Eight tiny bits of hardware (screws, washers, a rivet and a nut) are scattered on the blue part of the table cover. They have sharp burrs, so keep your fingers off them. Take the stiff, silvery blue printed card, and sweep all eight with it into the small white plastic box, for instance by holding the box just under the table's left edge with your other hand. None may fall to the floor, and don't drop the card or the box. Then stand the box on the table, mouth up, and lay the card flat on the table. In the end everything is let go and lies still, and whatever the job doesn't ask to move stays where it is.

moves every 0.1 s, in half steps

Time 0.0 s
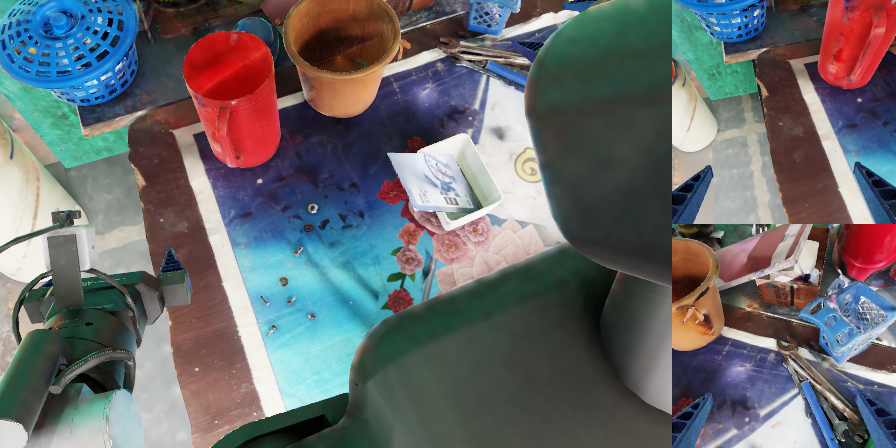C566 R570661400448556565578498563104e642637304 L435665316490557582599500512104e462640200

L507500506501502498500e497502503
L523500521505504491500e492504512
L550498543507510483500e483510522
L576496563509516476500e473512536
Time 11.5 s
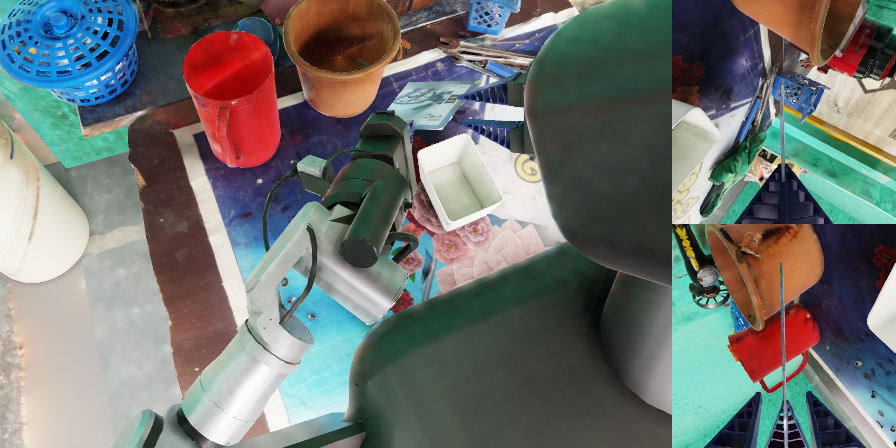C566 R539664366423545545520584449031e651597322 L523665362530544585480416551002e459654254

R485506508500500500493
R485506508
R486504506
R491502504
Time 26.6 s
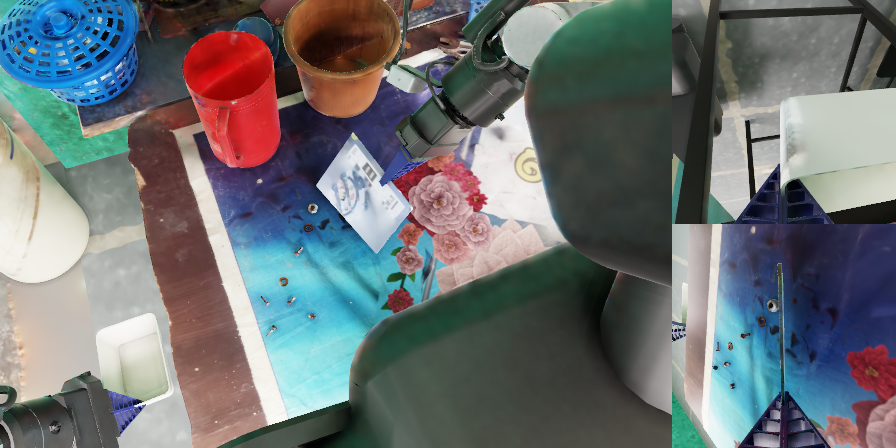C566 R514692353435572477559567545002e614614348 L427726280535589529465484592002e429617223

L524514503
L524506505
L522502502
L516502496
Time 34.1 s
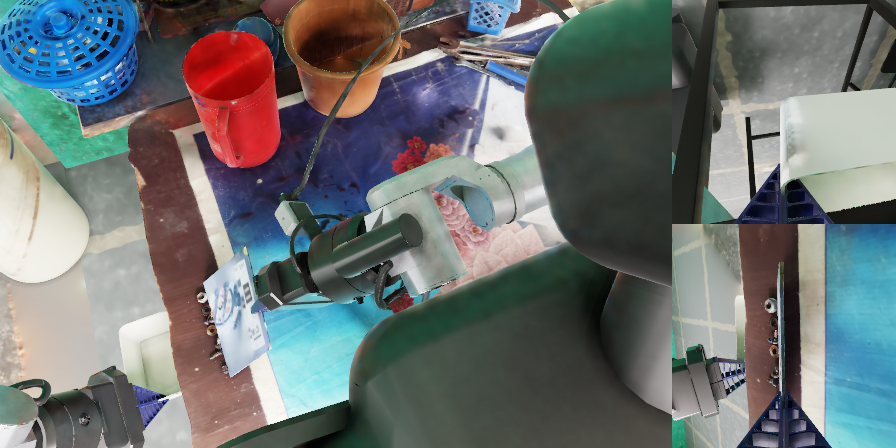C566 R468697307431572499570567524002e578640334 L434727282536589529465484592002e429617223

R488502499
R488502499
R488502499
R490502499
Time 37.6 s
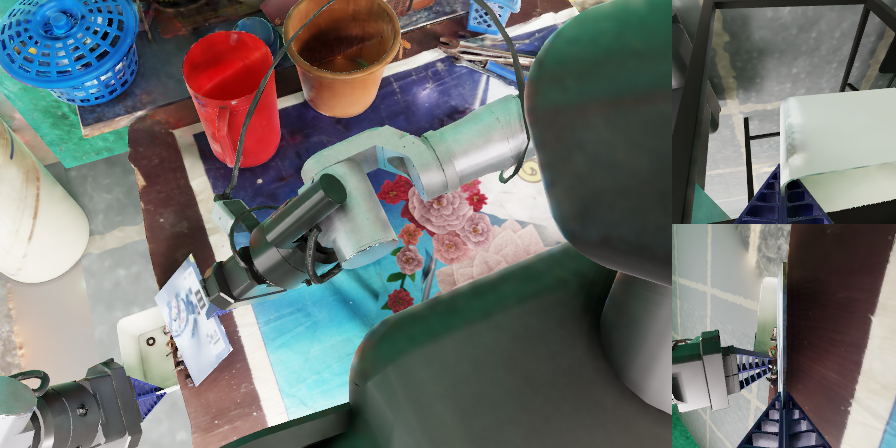C566 R454697306433572486564567537003e561627337 L433727285536589529465484592002e429618224

hold
hold
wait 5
R499500496500502500500 L504500485
R499500496500506500500 L511500470
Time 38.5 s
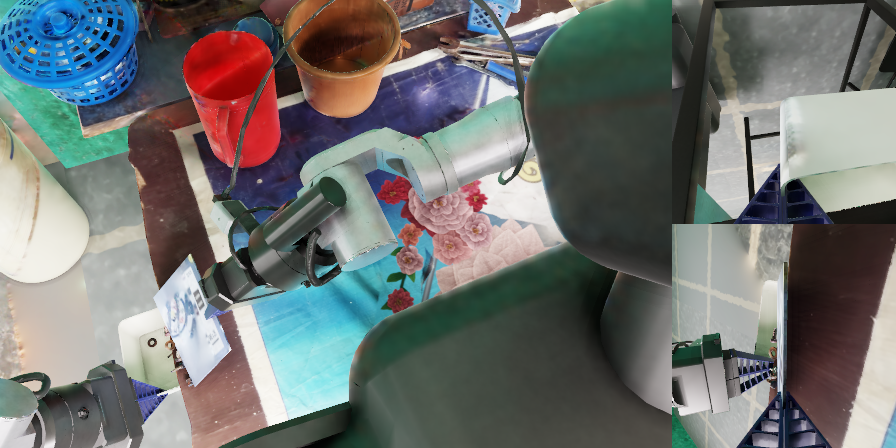C566 R453697305432572487564567538003e561628336 L434727283536589529465484592002e429618224

R501500496 L508500473
R500500492498508499500 L506500479
R500500492498514499500 L504498480
R499498489498512501500 L504498478
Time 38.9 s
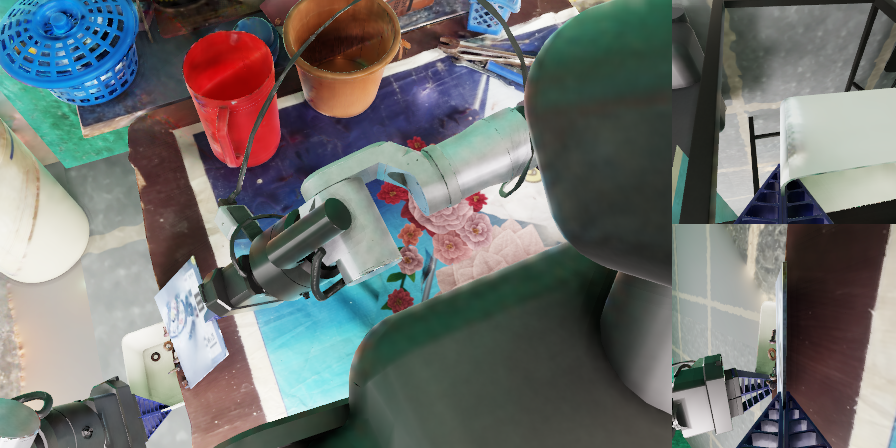C566 R453697304431572491567567533003e561630335 L436727278536589529465484592002e429616221

R499500489498512501500 L501498490
R495500488497516503500e499514487
R493500488497512503500e498510491
R493502490497504503500
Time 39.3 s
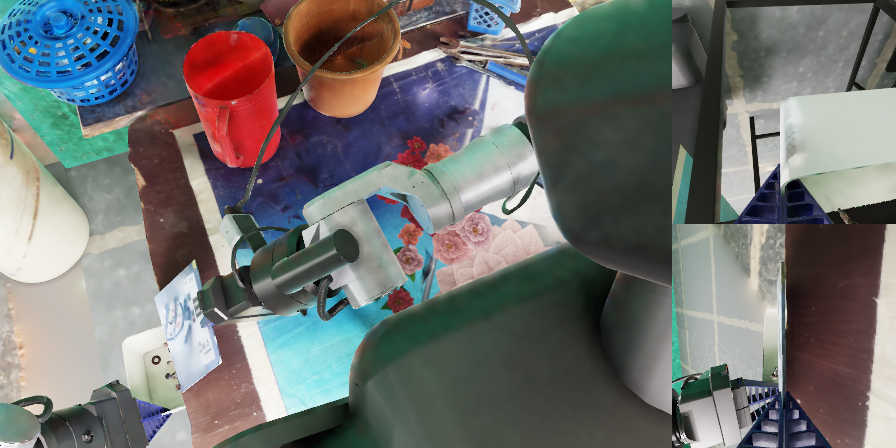C566 R452697302429571496567569527003e561633333 L436727277536589529465484592002e429616220

R495502495
R494502498497502503500
R490502497
R490502497
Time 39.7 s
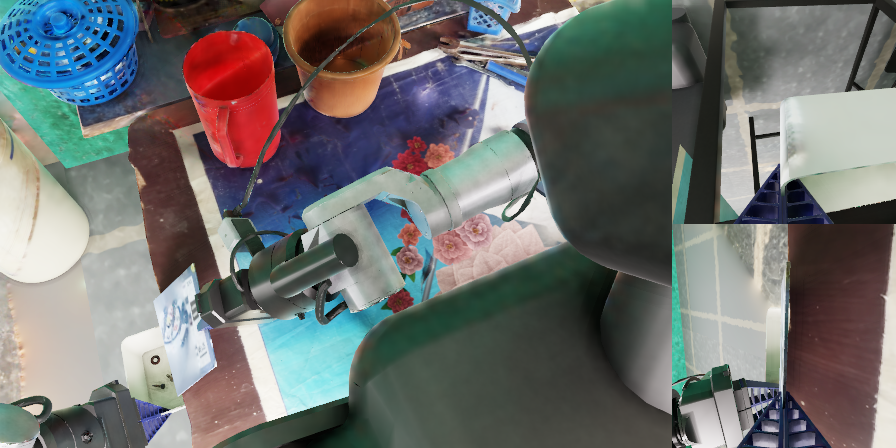C566 R451698302428570496567570526002e561634332 L436727277536589529465484592002e429615220

R492498498
R496498499
R496496499
R498496501
R498496501
R498496501
R498496501
R498496501
R498496501
hold
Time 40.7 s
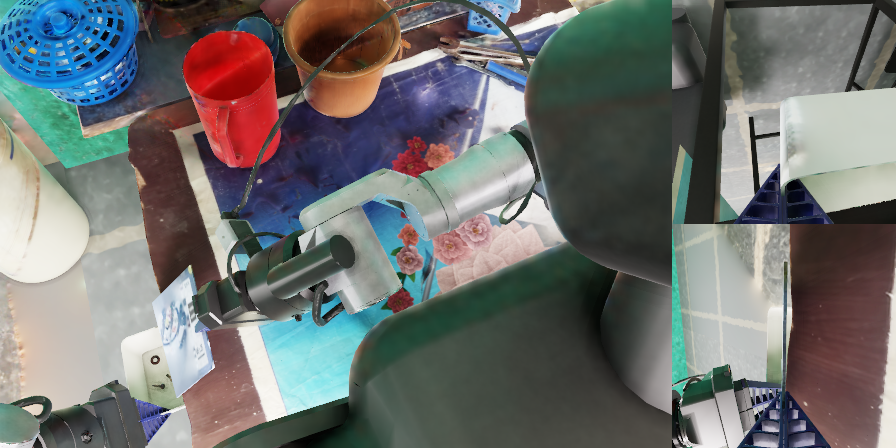C566 R450698301428570496567570525002e560634331 L435727277536589529465484592002e429615220

hold
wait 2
R502494501 L492500498
R502486501 L484500498
R511480505499502502500 L468496495
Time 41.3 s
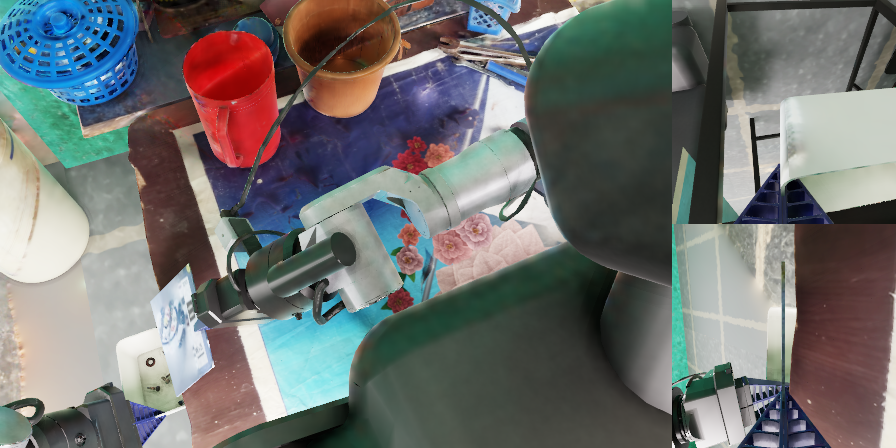C566 R450697301428569496566570526002e561633332 L434727276536589529465484592002e429615220

R520478510 L459490497
R535486514497502503500 L462464502
R543488516496502505500 L473440507
R532496511 L484454504
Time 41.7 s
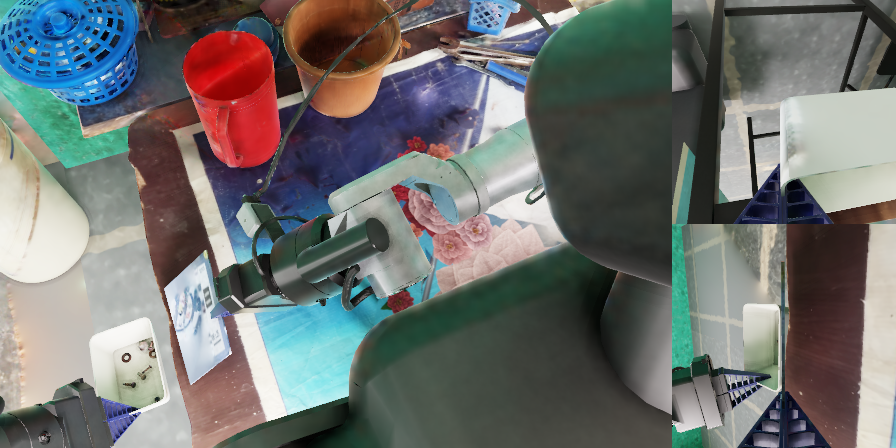C566 R457693305426567496565572524002e569634336 L426719277535589529465484592002e427610220

R529498508499500504500e533498516 L495456503
R538500513498500506500e545500517 L501442504
R548508520 L493430510
R551506517496502505500 L499432510
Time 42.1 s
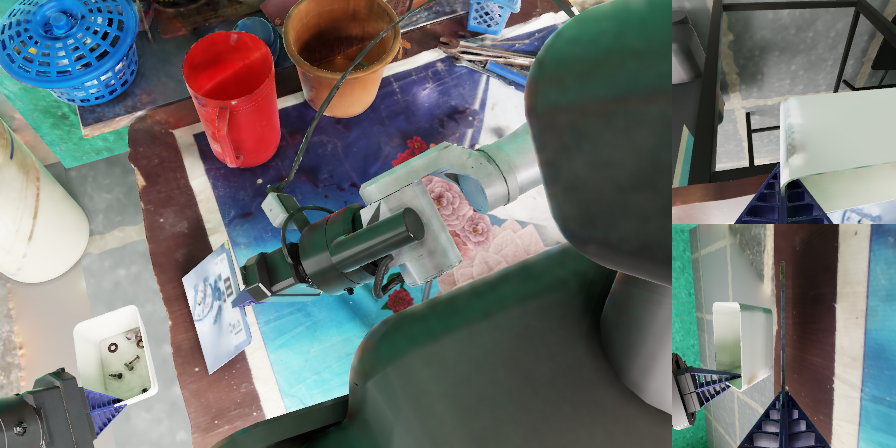C566 R464692309424564496562575523002e578633339 L425707278536589529465484592002e426600220

R555506520496502507500 L506430510
R549510518 L508444509
R549506516496500505500 L531464515
R559504519496500507500 L555476520
